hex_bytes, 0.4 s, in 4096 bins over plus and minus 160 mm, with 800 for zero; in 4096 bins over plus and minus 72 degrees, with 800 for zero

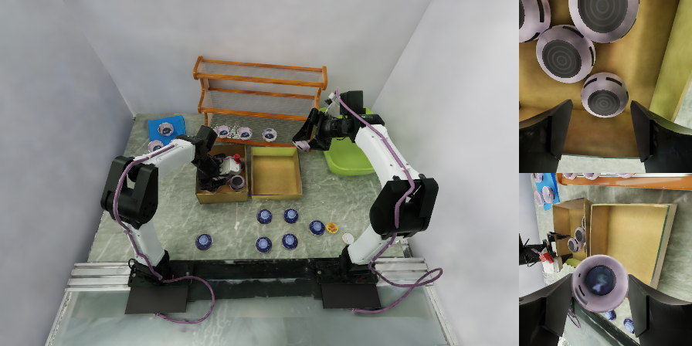R 165 635 528, -60 65 47, 75 66 6, 64. L -167 804 463, 32 95 8, 9 5 -99, 74. Camera 854, 2 85 53, 100 -2 0

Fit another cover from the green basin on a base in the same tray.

5B95A09C191B7339DF6D3A5286F563884A586E2012
